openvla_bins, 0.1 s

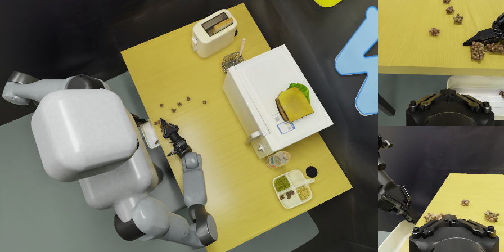R -152 -40 1410, -57 -70 44, 81 -57 14, 0. L -235 -27 1466, 63 -6 77, 41 87 -27, 1. Camera 1361, 0 -25 -97

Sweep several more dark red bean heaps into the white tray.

124 129 128 128 127 126 0 128 128 128 128 128 128 0
